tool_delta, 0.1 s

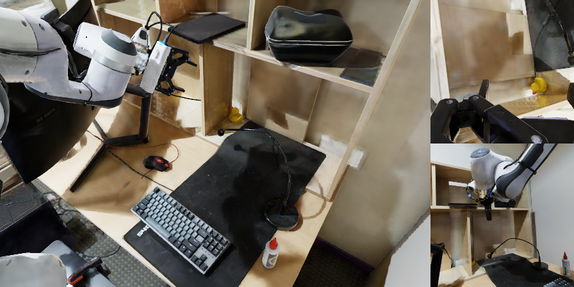R -82 465 822, 76 54 36, -45 84 -31, 88. Camera 886, 0 68 74, 100 0 0

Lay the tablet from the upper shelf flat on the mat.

R445471458523499499499
